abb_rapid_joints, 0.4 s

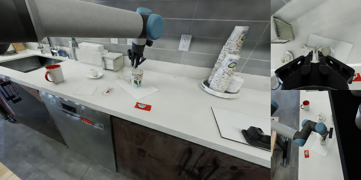R joints -209 -49 53 -99 -71 -12, 796 -191 146, 24 24 -94, -23 -93 -30, 20. Camera 155 -443 385, 79 30 -53, 37 -93 3
MoveAbsJ [-208.6,-49.3,53.0,-99.2,-70.9,-12.2], vmax, fine, tool0;
g_MoveTo 19.9;

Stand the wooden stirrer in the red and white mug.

MoveAbsJ [-208.5,-49.1,52.9,-99.2,-70.9,-12.4], vmax, fine, tool0;
g_MoveTo 0.0;
